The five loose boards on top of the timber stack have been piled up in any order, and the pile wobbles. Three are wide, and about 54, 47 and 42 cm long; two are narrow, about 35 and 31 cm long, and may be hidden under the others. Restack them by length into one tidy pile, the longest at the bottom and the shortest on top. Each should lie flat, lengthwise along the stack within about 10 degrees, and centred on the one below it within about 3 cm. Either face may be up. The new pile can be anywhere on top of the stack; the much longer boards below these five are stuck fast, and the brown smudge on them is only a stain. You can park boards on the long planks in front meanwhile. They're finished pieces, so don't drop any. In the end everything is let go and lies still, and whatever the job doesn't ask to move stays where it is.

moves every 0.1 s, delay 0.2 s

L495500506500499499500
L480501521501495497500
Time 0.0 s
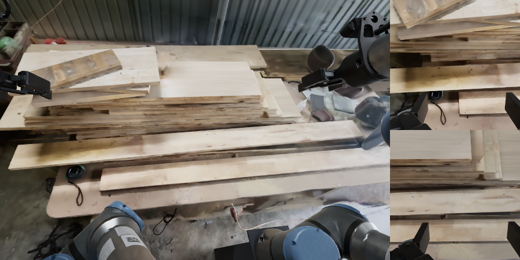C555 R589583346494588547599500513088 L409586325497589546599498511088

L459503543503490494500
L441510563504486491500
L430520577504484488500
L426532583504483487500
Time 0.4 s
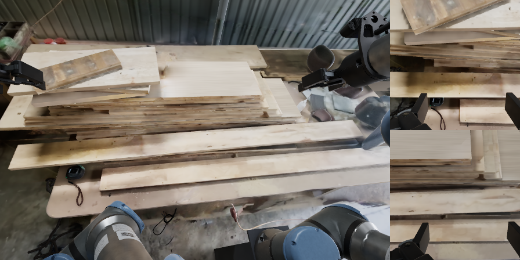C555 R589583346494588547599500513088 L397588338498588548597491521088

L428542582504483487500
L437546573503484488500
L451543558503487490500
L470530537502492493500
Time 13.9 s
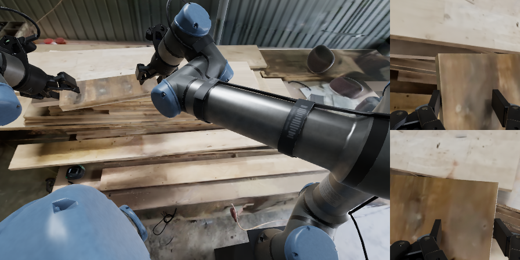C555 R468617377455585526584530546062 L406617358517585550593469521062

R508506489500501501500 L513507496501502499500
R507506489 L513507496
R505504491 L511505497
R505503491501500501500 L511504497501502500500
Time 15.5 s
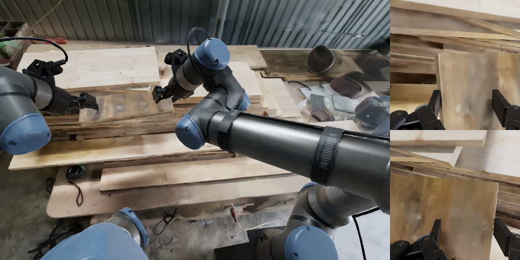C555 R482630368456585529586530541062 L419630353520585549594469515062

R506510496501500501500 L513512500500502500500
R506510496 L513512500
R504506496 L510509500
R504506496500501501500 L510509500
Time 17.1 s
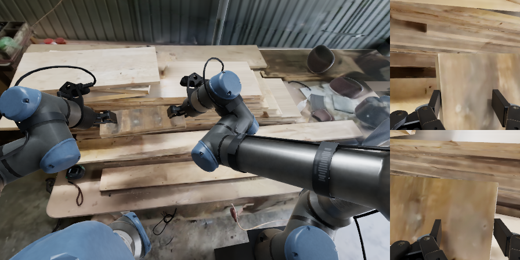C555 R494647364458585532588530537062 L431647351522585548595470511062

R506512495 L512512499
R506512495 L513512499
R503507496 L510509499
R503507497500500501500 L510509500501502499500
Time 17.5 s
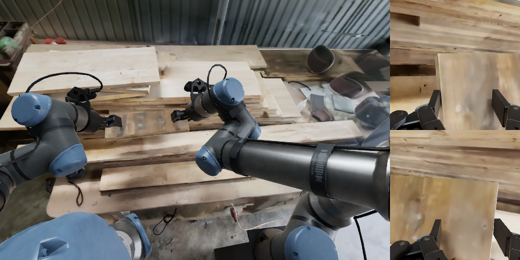C555 R497651363458585532588530536062 L434651351522585548595470509062

R504508496 L510510500
R507512496500501501500 L513512500
R507511496 L513512499
R506511496 L513512499500502499500
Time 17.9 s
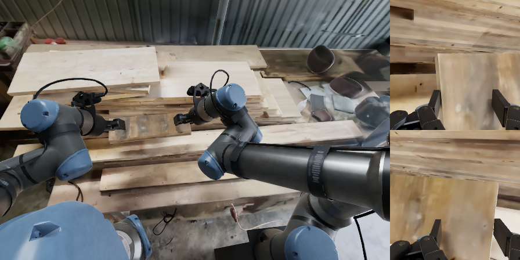C555 R500655362458585532589530535062 L437655351523585548595470508062

R506511496500501501500 L513513499
R506511496 L513513499
R503507497 L510509499
R503507497 L510508499
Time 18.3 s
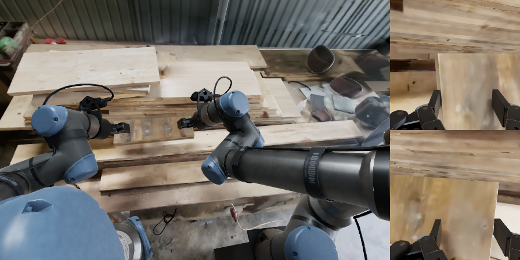C555 R503659361459585533589530534062 L439660351524585548595469507062

R504508497 L510509500500502500500
R506511496500500501500 L513513499
R506511496 L512513499
R506511496 L513513499
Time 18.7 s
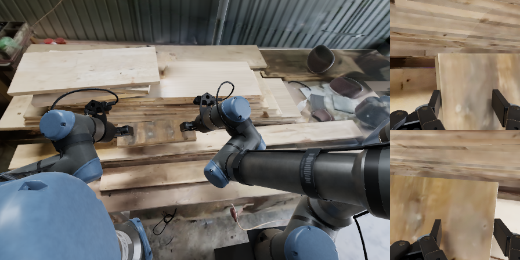C555 R506664360459585533589530533062 L443664350524585547595470506062

R506511496500501501500 L513512499500502499500
R506512496 L513512499
R503507497 L510508499
R504508497 L510509500
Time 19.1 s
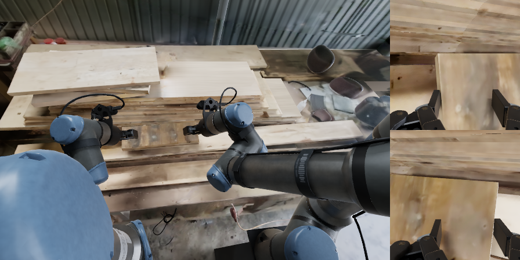C555 R510668359460585534590530532062 L446669350524585547595470505062

R504508497 L510510500
R506511496500500501500 L512513499500502499500
R506511496 L512512499
R506511496500501501500 L512512499
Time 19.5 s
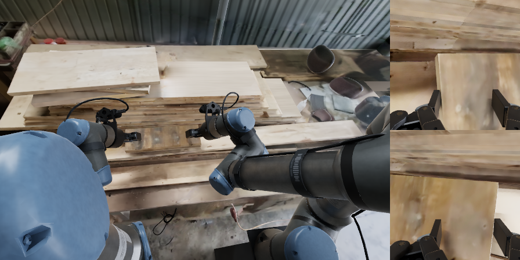C555 R513672358460585534590530531062 L449673350525585547595470505062

R507512497 L513512499
R506511497 L513513499501502499500
R504507498 L510509499
R500507498 L506508500
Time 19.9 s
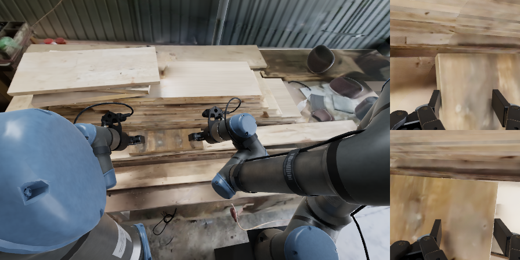C555 R516677357460585534591530530062 L452677349525585546595470503062

R498508499 L504508500
R498509499 L503509500
R498507499 L503508500
R498504500 L502504500
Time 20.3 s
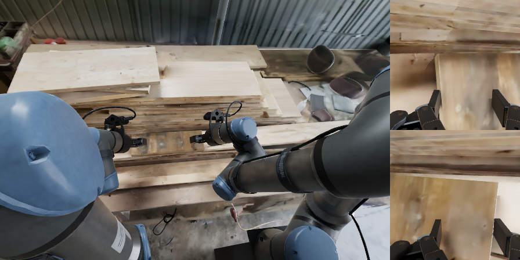C555 R517681357460585534591530530062 L453681349526585546595470503062

R498503500 L502503500
R500501500 L499501500
R503501500 L497500501
R506497500 L494497500
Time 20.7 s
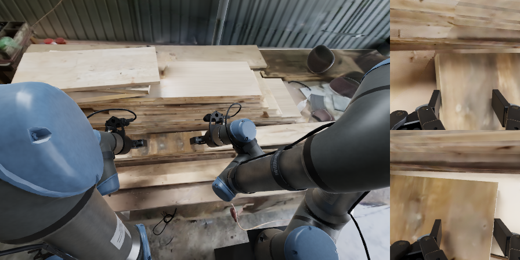C555 R517682357460585534590530530062 L453682349526585546595469502062

R508494501 L492494500
R507488501 L493488500
R506485501 L495485500
R505483500 L495482501
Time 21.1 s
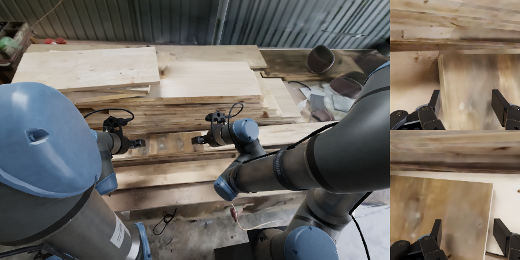C555 R519680357460585534590531531061 L451681349527585546595469502062

R504483501 L495483501
R502488501 L496488501
R501488501 L498488501
R500487500 L498486501
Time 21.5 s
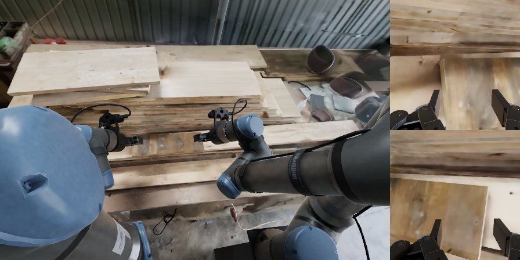C555 R521675357460585534590531531061 L449675349527585546595469502062

R500482501 L499481501
R500482501 L499482501
R501482501 L499482501
R501482500 L499482501
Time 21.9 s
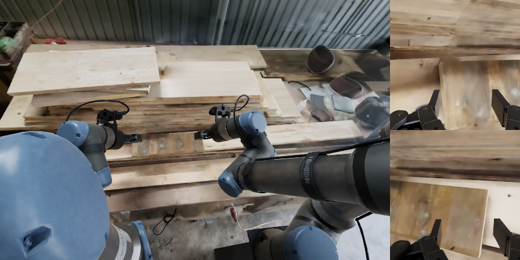C555 R521671357460585534590530531061 L449671348527585546595469502062

R501482501 L498482501
R500485501 L498485501
R500485501 L498485501
R501485500 L499484501
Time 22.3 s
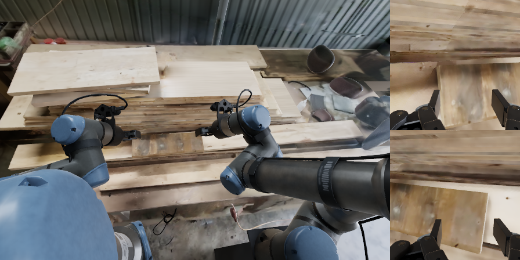C555 R521664357460585534590531531061 L449665349527585546595469502062

R501482500 L499482501
R501483501 L499482501
R500482501 L499482501
R500482501 L498481501
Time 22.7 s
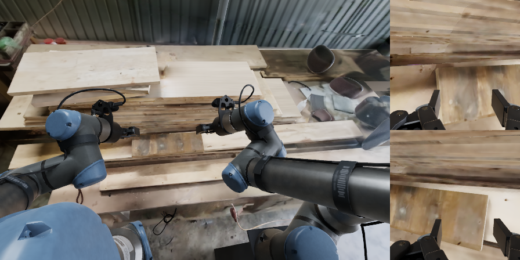C555 R521659357460585534590531531061 L449659348527585546595469502062

R500482500 L498482500
R501485500 L499485501
R501485500 L499485501
R501484501 L499484501
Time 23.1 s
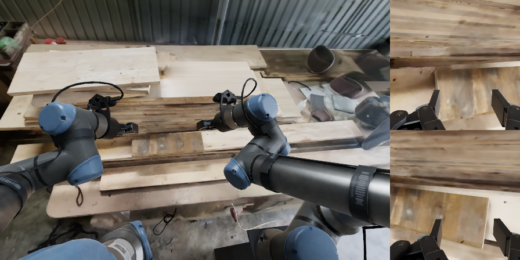C555 R522653357460585534590530531061 L448653348527585546595469502062

R500482501 L499482500
R501482501 L499482500
R501482500 L499482501
R501482500 L498481501
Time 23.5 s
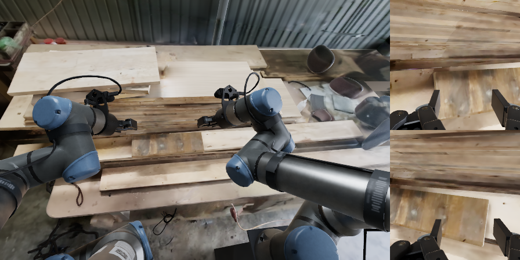C555 R522648357460585534590530531061 L448648348527585546595469502062

R500483500 L499482501
R500486501 L499485500
R500491501 L499491501
R500496501 L499496500
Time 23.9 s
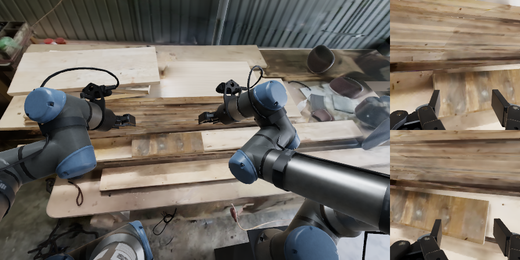C555 R522642357460585534590531531061 L448642348527585546595469502062

hold
hold
hold
hold
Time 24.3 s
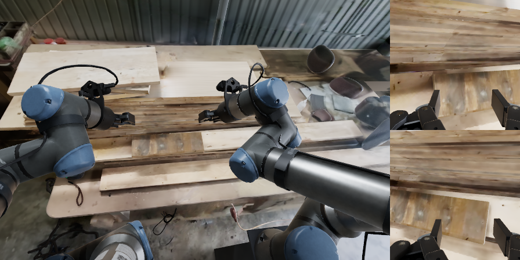C555 R522641357460585534590531531061 L448641348527584546595469502062

L499498502
L494495507499500500500
L486490515
L477484522498499501500
L470480528497499501500
L463475533496498501500
L455473538496499500500
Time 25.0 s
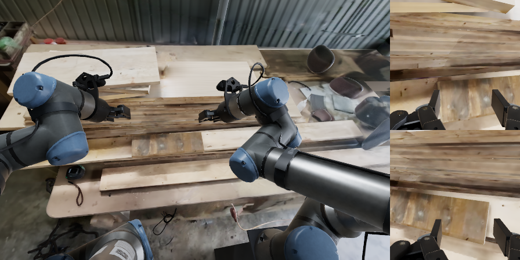C555 R522641357460585534590531531061 L441636355526586545595470503062

L449470540496498500500
L443470542496499500500
L439468542495499500500
L434469541495499500500
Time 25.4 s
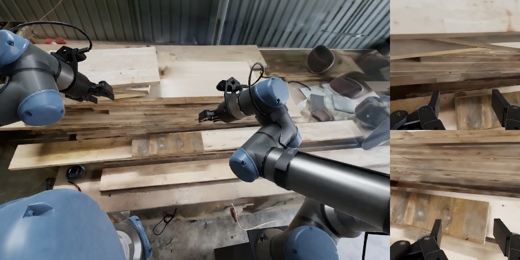C555 R522641357460585534590531531061 L423626369525588541595470507062

L431469539495498500500
L429472535495498500500
L427473532494499500500
L427476527494499499500
